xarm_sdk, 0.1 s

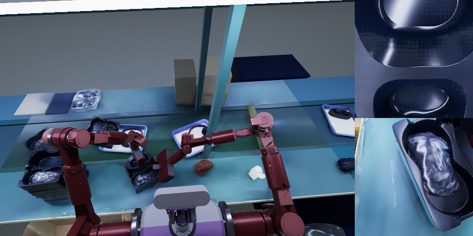R 332 132 181, -3 62 -78, 100 5 0, 91. L 458 237 111, 0 2 -100, 90 44 1, 82. Camera -128 17 1215, 65 -4 -76, -7 -100 -1
right.set_servo_cartesian([331.8, 132.2, 181.1, 179.8, -38.5, 93.1])
right.set_gripper_position(841)
left.set_servo_cartesian([458.0, 237.2, 110.7, 179.3, -1.1, 116.4])
left.set_gripper_position(754)

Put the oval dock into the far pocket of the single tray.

right.set_servo_cartesian([332.6, 131.1, 183.4, 179.8, -38.4, 93.1])
right.set_gripper_position(850)
left.set_servo_cartesian([458.0, 237.3, 108.7, 179.1, -0.9, 116.8])
left.set_gripper_position(376)
